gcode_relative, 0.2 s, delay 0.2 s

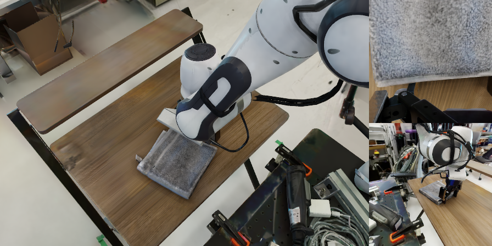R 575 5 4, -2 1 -100, 97 23 -2, 89. Camera 228 366 810, 42 -38 -82, -67 -74 0

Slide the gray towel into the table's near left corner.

G91 G1 X-5.8 Y22.6 Z-0.7 A-0.2 B0.1 C-1.6 S89.0
